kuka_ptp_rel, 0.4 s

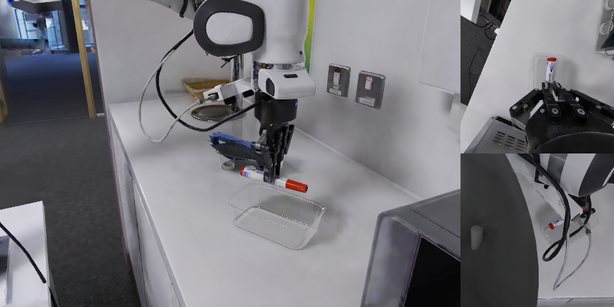R joints -9 23 -22 -96 10 117 25, 585 -304 111, 0 0 -100, 86 51 0, 18. Camera 240 -804 417, 42 82 -40, 89 -45 0

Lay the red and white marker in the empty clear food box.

PTP_REL {A1 -0.51, A2 0.42, A3 -0.10, A4 0.30, A5 0.52, A6 0.00, A7 0.08}
GRIP(0.0)
